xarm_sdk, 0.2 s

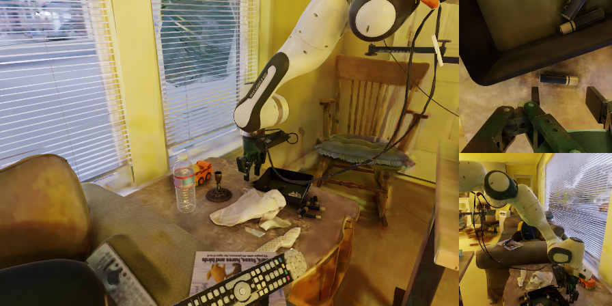R 674 -42 31, 0 0 -100, 20 98 0, 55. Camera 203 788 544, 52 -75 -40, -83 -56 -1
arm.set_servo_cartesian([673.5, -41.9, 30.6, 179.9, 0.1, 168.6])
arm.set_gripper_position(530)

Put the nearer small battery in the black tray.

arm.set_servo_cartesian([672.0, -43.3, 24.0, 179.9, -0.4, 166.7])
arm.set_gripper_position(526)
